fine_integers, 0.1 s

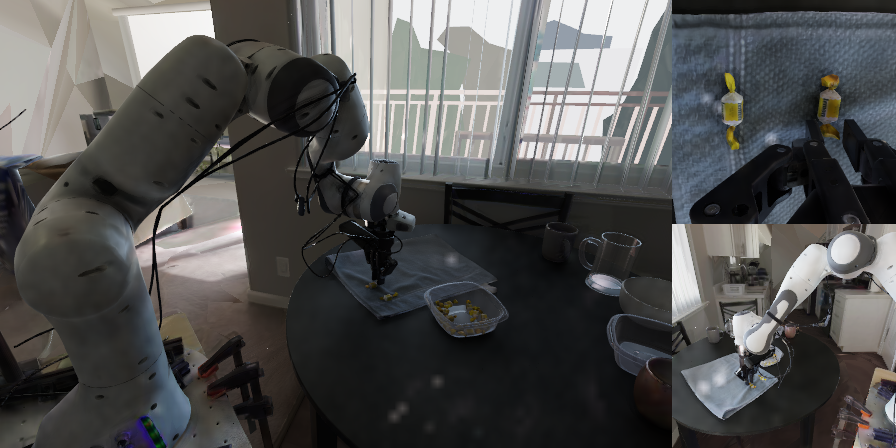R 627 148 32, -1 1 -100, 10 99 1, 23. Camera 35 -514 601, 51 75 -41, 82 -57 -1
62716,14810,3161,-1610,-31299,-154,2322

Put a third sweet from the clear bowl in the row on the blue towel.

62256,14506,4306,-1617,-31254,-36,2867
